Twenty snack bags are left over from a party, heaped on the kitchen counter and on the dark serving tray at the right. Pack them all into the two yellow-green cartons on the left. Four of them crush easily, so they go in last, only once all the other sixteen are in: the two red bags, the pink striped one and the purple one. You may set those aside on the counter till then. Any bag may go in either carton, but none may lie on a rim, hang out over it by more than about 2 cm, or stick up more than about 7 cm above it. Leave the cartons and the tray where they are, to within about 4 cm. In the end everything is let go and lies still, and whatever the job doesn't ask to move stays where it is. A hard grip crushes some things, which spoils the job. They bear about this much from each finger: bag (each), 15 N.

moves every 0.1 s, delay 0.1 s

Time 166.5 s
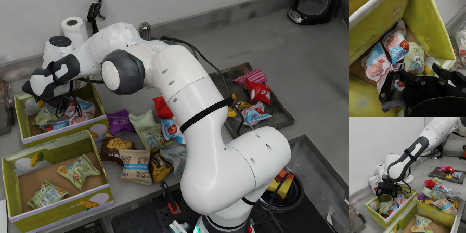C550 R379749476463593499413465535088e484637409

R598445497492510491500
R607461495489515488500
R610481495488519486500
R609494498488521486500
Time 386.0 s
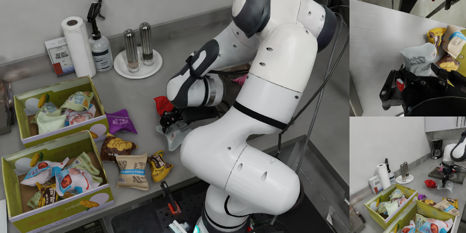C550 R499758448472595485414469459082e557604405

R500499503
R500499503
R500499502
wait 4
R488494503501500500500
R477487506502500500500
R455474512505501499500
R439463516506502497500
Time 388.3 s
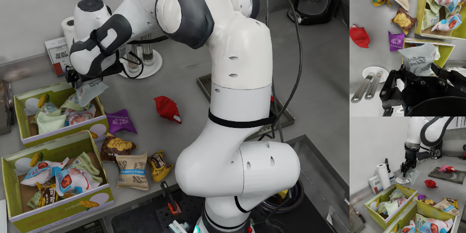C550 R422709466477597511413485453082e516591394

R442521524504504496500
R462559519501504497500
R488588514500504498500
R502599511500504498500
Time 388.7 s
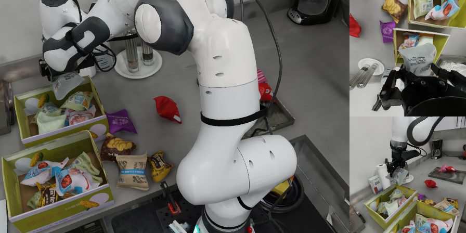C550 R406708469480597515412490453082e506597397

R508598508500503500500
R509593504
R507580501
R505569500
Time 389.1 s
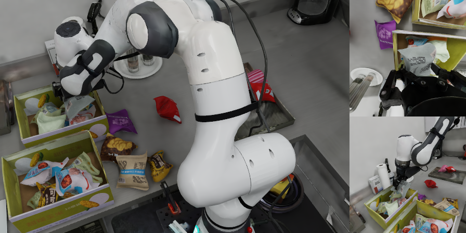C550 R409734470481597514412490454082e501608405

R500547500502502500506
R497530501502502499506
R495517503503502499505
R495512503503502499500
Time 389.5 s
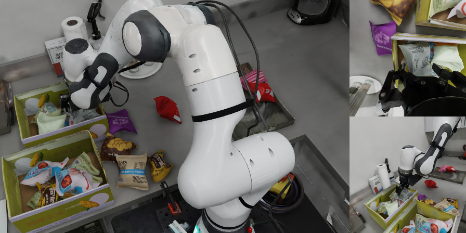C550 R411746469481597514412489455088e499614408

R497512503
R499513502
R499512501
R498510501
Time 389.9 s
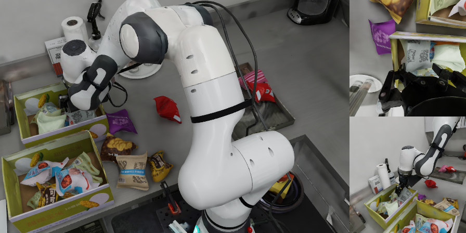C550 R410747470482597516411491455088e497615408

R498506501
R499503501
hold
hold
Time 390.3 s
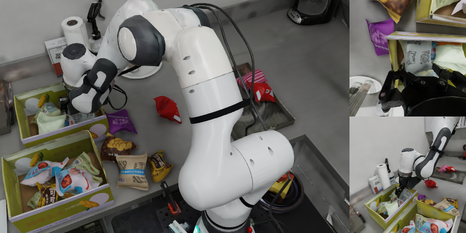C550 R410749470482597516411491456088e496616408

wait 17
R501486499
R501473499
R508448495
R517429490
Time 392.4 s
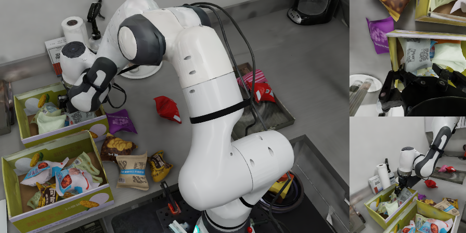C550 R409746471481597518411491456088e497614407

R542431475496500498478
R564440462494499497478
R583471451492498496481
R593497445492498495491
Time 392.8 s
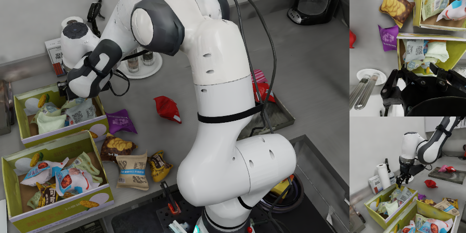C550 R417727466480597516410489457070e506601401

R593519443492498496500
R587530444493499498500
R582533447493499499500
R578533450494499500500
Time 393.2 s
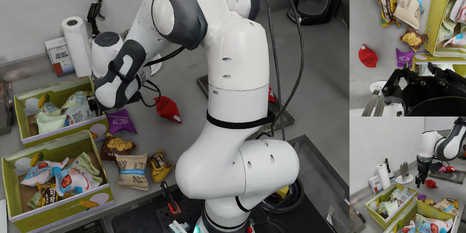C550 R444733450485599508410490458065e517591394

R576531454495499500500
R576531457495499500500
R573530460496498499500
R570529463496498499500
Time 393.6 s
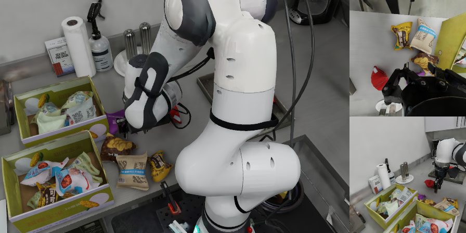C550 R468746434487599500409488460065e523589394

R556523471498498500500
R542518479499498501500
R522511491
R508506499500497501500
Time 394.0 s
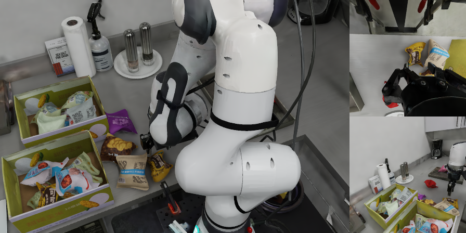C550 R486753423488599496409487461065e527590395

R499503504501497501500
R496503507501497501500
R496503507501497501500
R497503507501497501500
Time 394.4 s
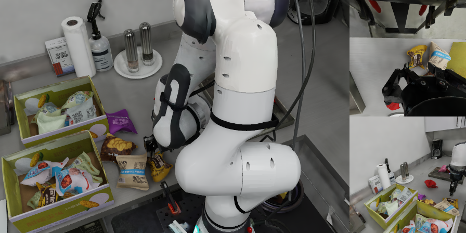C550 R488753422488599496409487461065e527590395

R497503507
R498503506
R498503504
R499502502
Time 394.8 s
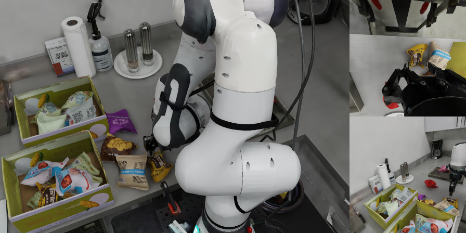C550 R487753423487599496410487459065e527590395

hold
hold
hold
hold
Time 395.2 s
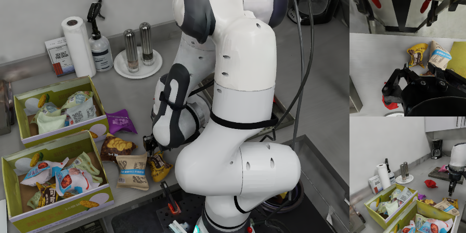C550 R487754424487599496410487459065e527591396

hold
R500502500
R500505500
R499508499
R498510499
R497512499
R497512500
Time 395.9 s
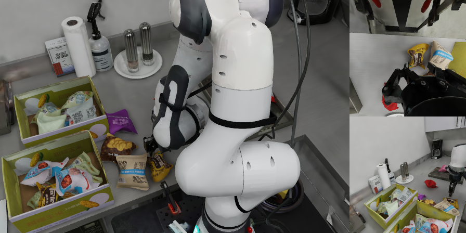C550 R487756424487599496410487458065e525592398

R497512500
R497512500499501501500
R497512500e497511511
R498510500
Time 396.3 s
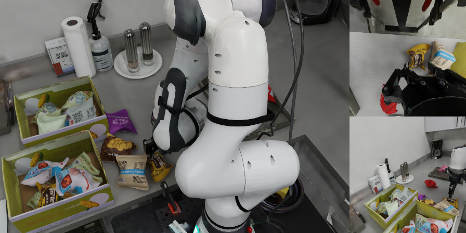C550 R487759423487599496410487458065e523595400

R498510500
R497510500
R497510499
R496511499
